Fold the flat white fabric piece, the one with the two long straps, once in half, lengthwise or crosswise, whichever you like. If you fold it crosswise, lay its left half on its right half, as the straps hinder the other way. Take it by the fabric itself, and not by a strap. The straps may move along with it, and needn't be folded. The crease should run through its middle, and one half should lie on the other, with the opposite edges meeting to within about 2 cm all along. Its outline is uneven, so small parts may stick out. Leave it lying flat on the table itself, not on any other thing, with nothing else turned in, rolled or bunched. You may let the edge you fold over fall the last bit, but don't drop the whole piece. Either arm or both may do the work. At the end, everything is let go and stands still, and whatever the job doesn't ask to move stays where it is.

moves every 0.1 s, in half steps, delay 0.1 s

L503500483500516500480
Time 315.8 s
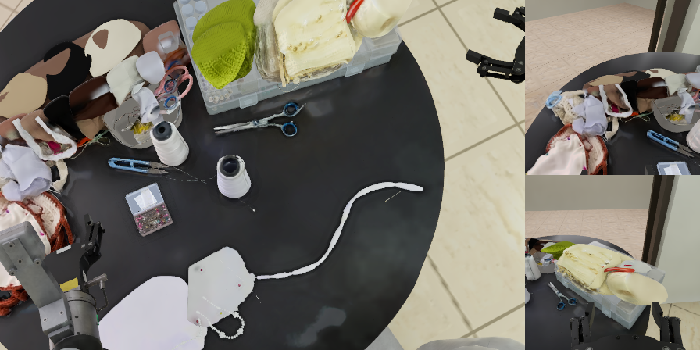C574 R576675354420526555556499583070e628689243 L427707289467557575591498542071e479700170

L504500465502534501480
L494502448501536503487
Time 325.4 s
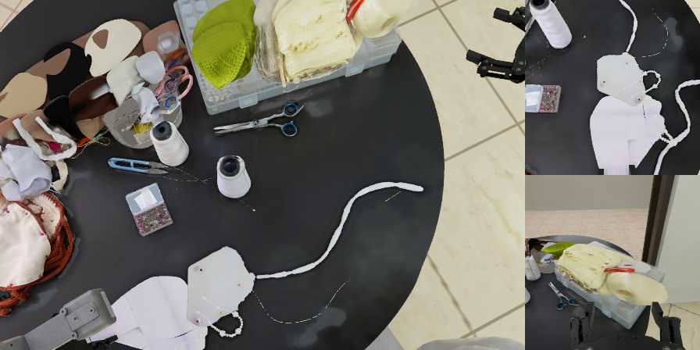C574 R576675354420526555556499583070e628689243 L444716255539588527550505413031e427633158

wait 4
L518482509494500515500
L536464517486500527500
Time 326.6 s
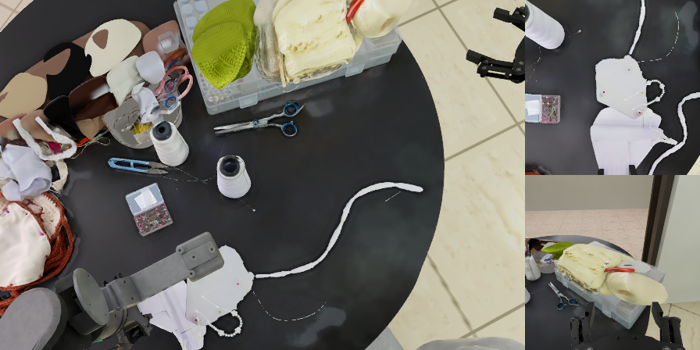C574 R576675354420526555556499583070e628689243 L459707263503599510549507413030e421630184

L567514528483504532500
L545518529483504544500e609320707
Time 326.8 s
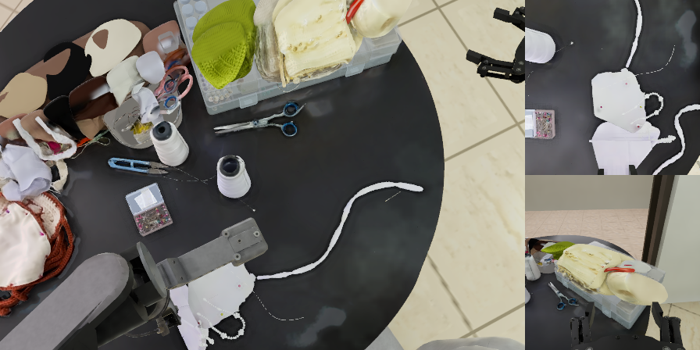C574 R576675354420526555556499583070e628689243 L468708265498600505547505412030e422624200

L536528529481502551500e658332715
L529534529480500553500e681370704
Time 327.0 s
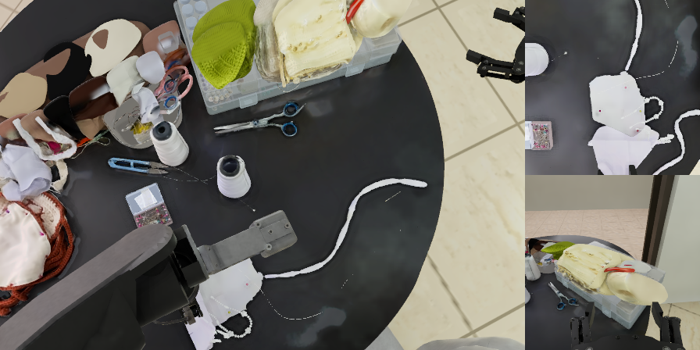C574 R576675354420526555556499583070e628689243 L474709267492600501546504411030e428612214

L515530525485500549500e666412659
L509528524488502544500e654450624
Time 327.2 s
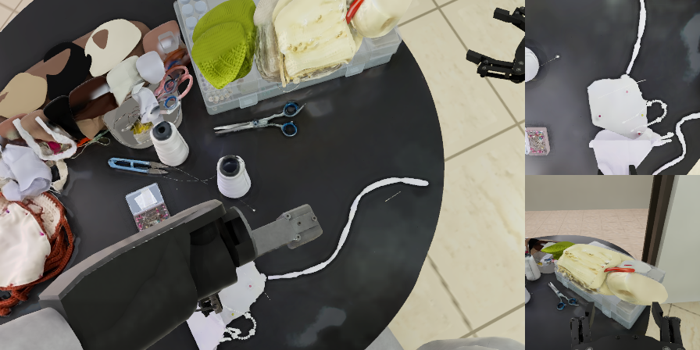C574 R576675354420526555556499583070e628689243 L477712269479598494546505411030e441603229

L510524518491504530500
L512520512493502519500
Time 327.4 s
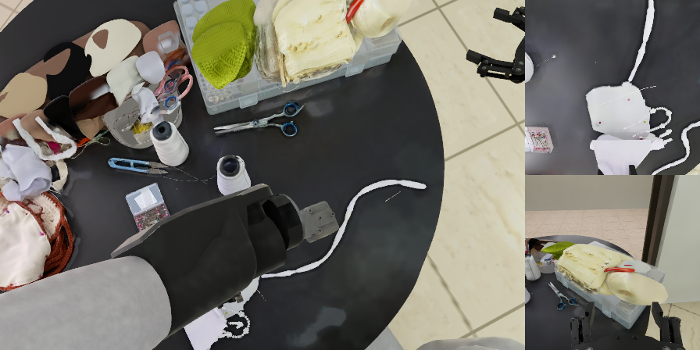C574 R576675354420526555556499583070e628689243 L479715271465593490545507411030e455599241

L512518507492500514500e572500539
L507516504495500509500e548500524
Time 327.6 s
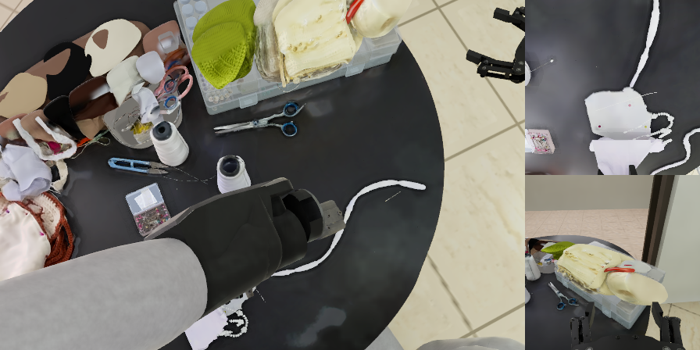C574 R576675354420526555556499583070e628689243 L480717272460591488544507411030e462599246

L502514504
L502516501
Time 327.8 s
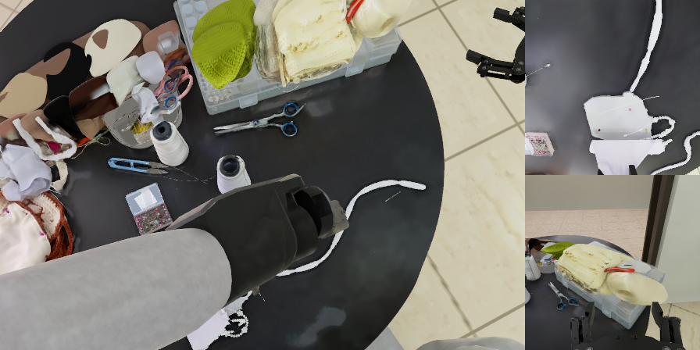C574 R576675354420526555556499583070e628689243 L480718272458590487544508411030e467599248

L503518499
L503516499
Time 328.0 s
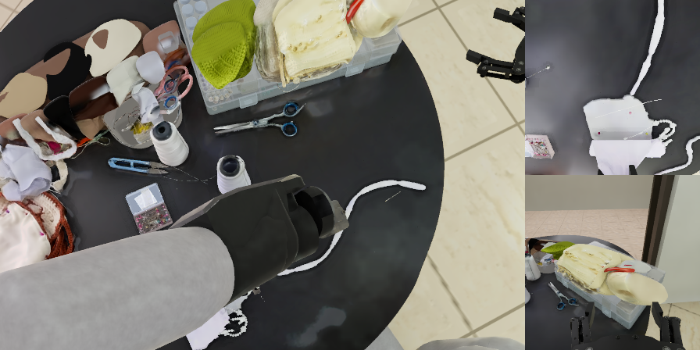C574 R576675354420526555556499583070e628689243 L481720273457589487544508411030e467600249

L503512499
L503508499
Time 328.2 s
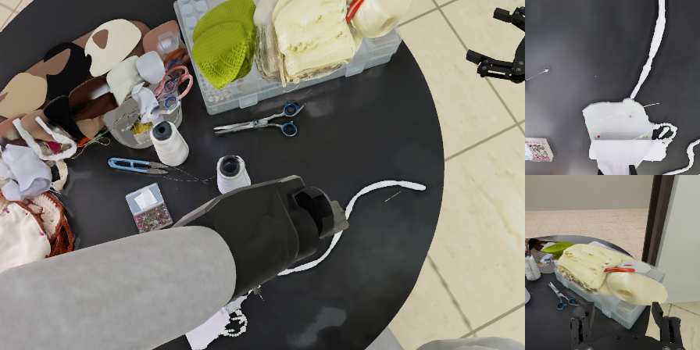C574 R576675354420526555556499583070e628689243 L481721273457589487544508411030e468601249

L501504498
hold
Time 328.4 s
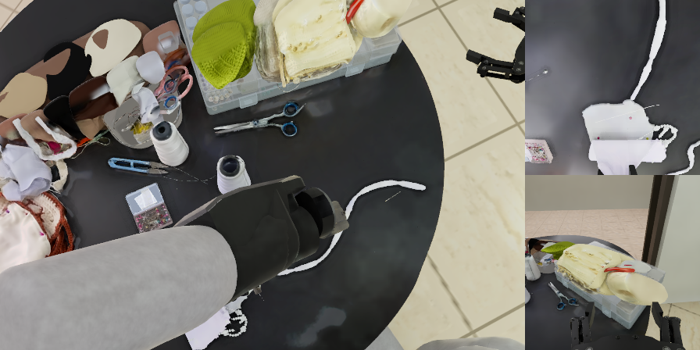C574 R576675354420526555556499583070e628689243 L481721273457589487544508411030e468601250

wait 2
L501506498
L501510498
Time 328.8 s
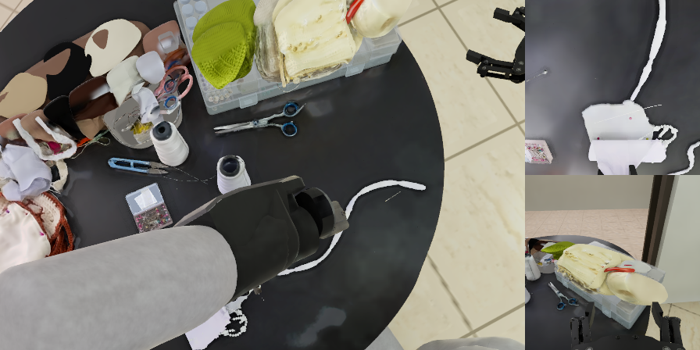C574 R576675354420526555556499583070e628689243 L481722273457589487544508410030e468601250

L501510498
L500510500
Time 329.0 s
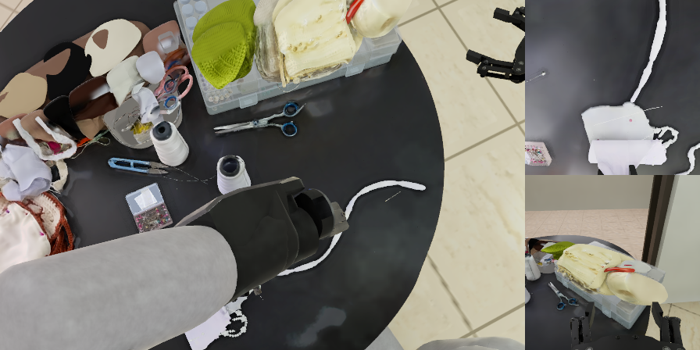C574 R576675354420526555556499583070e628689243 L481723273457589487544508410030e468602250

L500510500
L500500500
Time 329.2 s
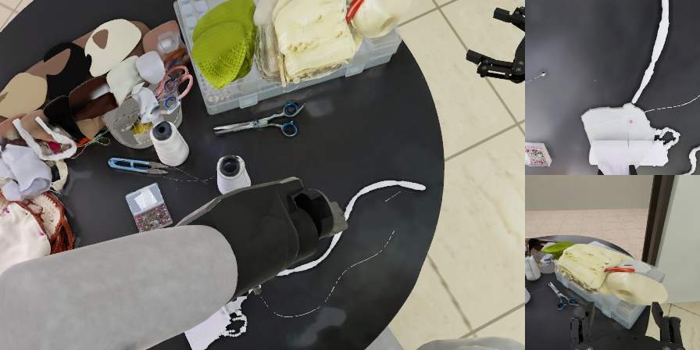C574 R576675354420526555556499583070e628689243 L481723273457589487544508411030e468602250

L500500500
hold
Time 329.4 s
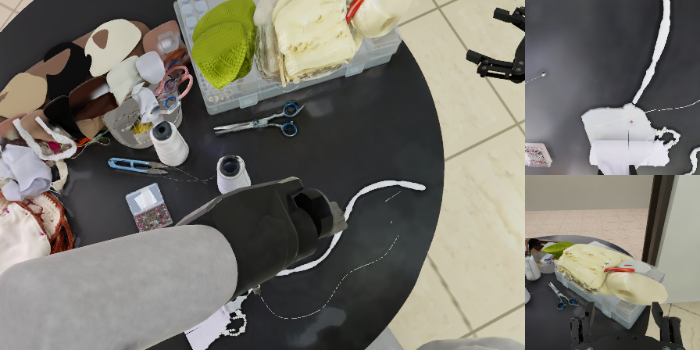C574 R576675354420526555556499583070e628689243 L481723273457589487544508410030e468603250

hold
L513502505501500498500
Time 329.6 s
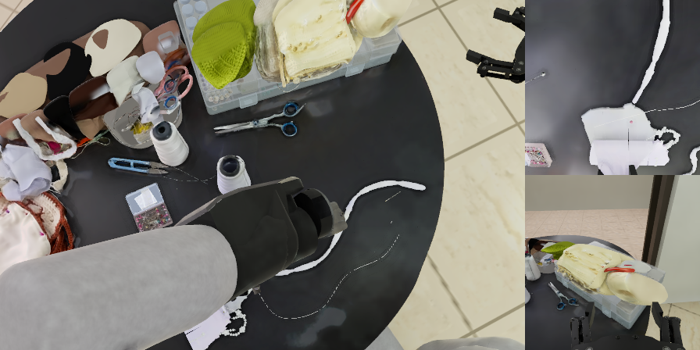C574 R576675354420526555556499583070e628689243 L481723273457589487544508410030e468603250

L523502512503500495500
L533506515504500493500
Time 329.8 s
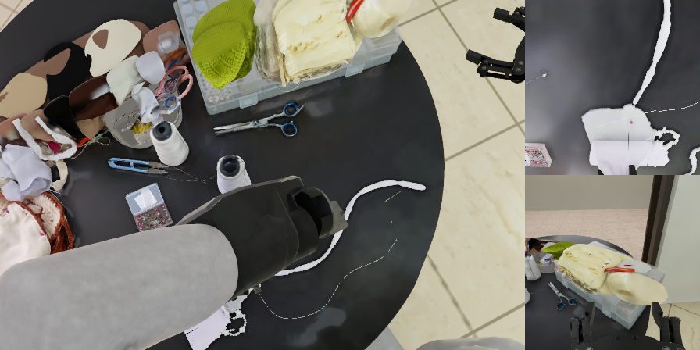C574 R576675354420526555556499583070e628689243 L481723274458590487544508411030e468603251

L535508516504500493500
L523506509
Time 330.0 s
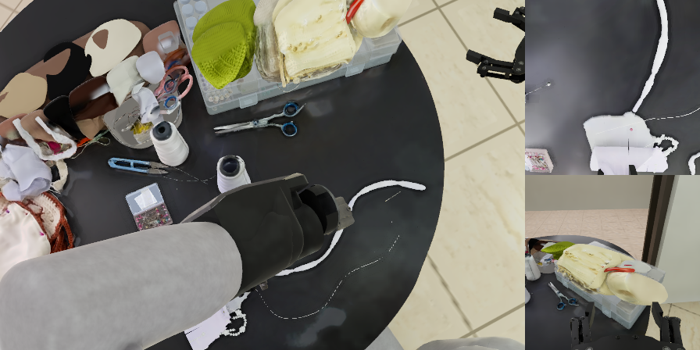C574 R576675354420526555556499583070e628689243 L484724275460591488545508411030e469603251

L518508506
L516510508500500496500
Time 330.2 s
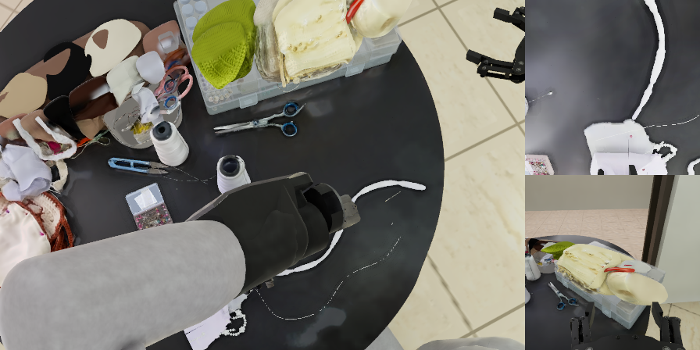C574 R576675354420526555556499583070e628689243 L486724276460591489545508411030e469605252

L519512507
L512506503
